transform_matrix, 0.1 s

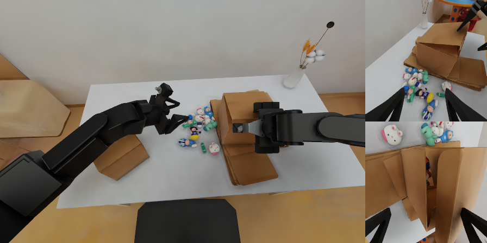R 462 -216 207, 46 -1 -89, 89 1 46, 99. L 503 30 241, 41 -80 -44, -88 -47 3, 59. Base. Camera 220 24 672, 50 0 -87, 0 -100 0
right matrix: -0.003 0.886 0.463 0.462 1.000 0.009 -0.012 -0.216 -0.014 0.463 -0.886 0.207; gripper: 0.099
left matrix: 0.225 -0.882 0.413 0.503 -0.375 -0.470 -0.799 0.030 0.899 0.025 -0.437 0.241; gripper: 0.059
base: 0.000 0.000 0.000

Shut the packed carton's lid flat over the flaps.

right matrix: -0.002 0.886 0.463 0.462 1.000 0.009 -0.011 -0.216 -0.014 0.463 -0.886 0.207; gripper: 0.100
left matrix: 0.226 -0.882 0.413 0.503 -0.375 -0.470 -0.799 0.029 0.899 0.025 -0.437 0.241; gripper: 0.060
